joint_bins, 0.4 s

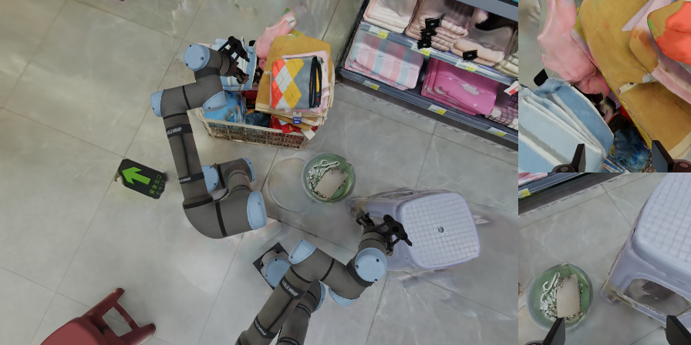R joints -71 -52 -111 -77 83 15, 373 -301 637, 52 3 -85, 3 -100 -2, 88. L joints -24 -61 -105 -89 63 63, 370 450 623, 51 2 -86, -1 -100 -3, 62. Camera 52 -56 1709, 11 14 -98, 78 -63 0

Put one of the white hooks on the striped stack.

128 128 128 128 128 128 255 125 186 91 108 133 139 54
